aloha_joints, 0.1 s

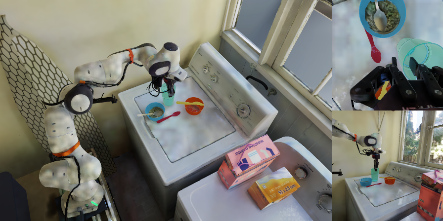R joints -107 -36 113 -90 35 104 17, 615 244 144, 1 3 -100, 28 96 3, 33. Camera 187 -542 1178, 27 53 -80, 89 -46 0
[-1.871, -0.627, 1.966, -1.565, 0.609, 1.816, 0.290, 0.37]

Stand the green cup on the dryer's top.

[-1.865, -0.614, 1.964, -1.587, 0.628, 1.836, 0.270, 0.00]
